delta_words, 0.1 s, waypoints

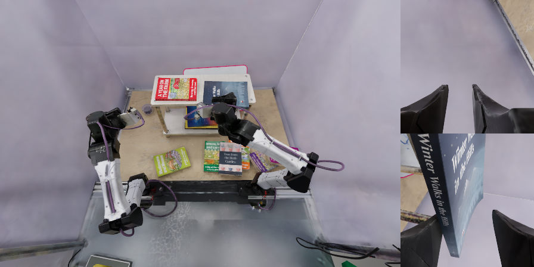R 126 569 491, 0 25 97, 1 -97 25, 60. L -409 593 424, -22 37 90, 34 90 -28, 31. Camera 952, -1 87 49, 100 1 0

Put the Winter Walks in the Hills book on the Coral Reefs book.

R up 7 tipaway 2 close 30 L near 1 cw 1 tipleft 1
